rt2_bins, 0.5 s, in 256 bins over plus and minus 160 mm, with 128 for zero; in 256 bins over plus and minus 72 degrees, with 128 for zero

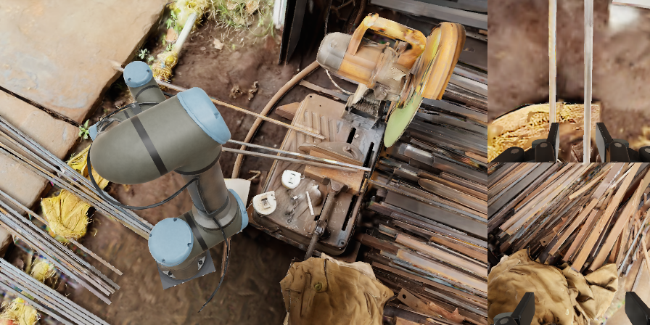R 375 -276 598, 47 0 -88, 2 -100 1, 88. L 47 662 199, 0 0 -100, -55 -83 0, 40. Camera 112 -20 1420, 12 35 -93, 94 -34 0

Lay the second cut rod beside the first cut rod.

0 128 128 128 128 128 128 0 227 78 149 128 128 124 178
